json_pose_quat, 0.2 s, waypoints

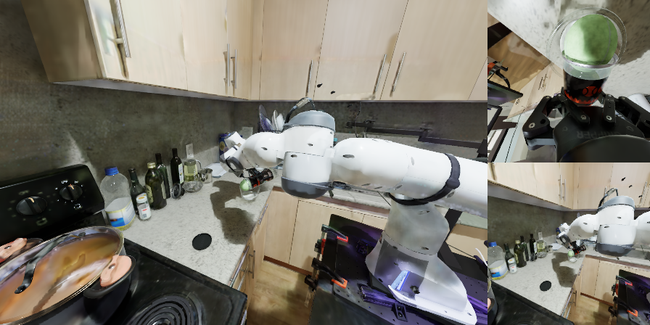R 603 -230 103, -28 -47 -84, 85 -52 0, 74. Camera 214 563 523, 50 -80 -33, -84 -54 2
{"arm": {"position": [0.603, -0.230, 0.103], "rotation": [0.140, 0.835, 0.470, -0.248], "gripper": 0.074}}

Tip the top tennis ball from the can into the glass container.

{"arm": {"position": [0.599, -0.242, 0.109], "rotation": [0.090, 0.855, 0.485, -0.160], "gripper": 0.034}}
